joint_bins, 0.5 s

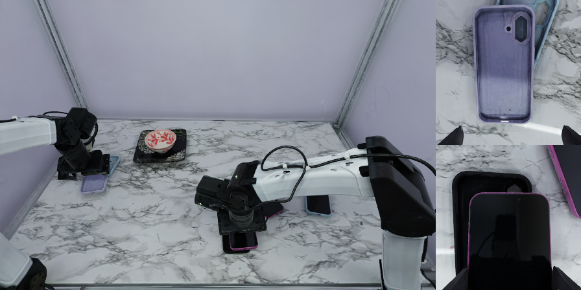R joints 69 113 82 -58 18 65, 186 -75 46, 31 -10 -95, 4 -99 12, 71. L joints -6 92 63 -46 -8 -18, 337 385 81, 29 12 -95, 22 -97 -5, 89. Camera -180 -1 645, 76 -1 -65, 0 -100 1

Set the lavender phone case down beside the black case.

128 127 127 129 129 128 166 136 131 127 133 130 134 244
